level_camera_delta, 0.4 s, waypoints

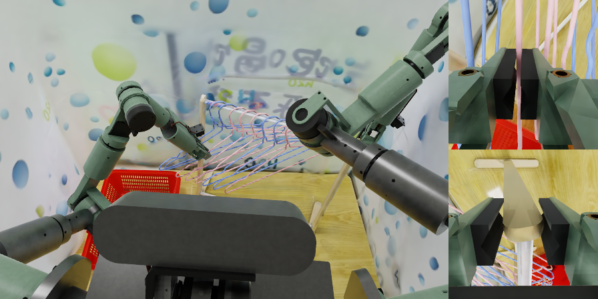R 344 650 533, -20 97 -12, -35 -19 -92, 26. L -52 780 606, 44 87 20, 40 1 -92, 4. Camera 1091, 1 78 62, 100 -1 0

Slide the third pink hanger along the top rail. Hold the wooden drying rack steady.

R500500500500500500474 L521500503504506501496
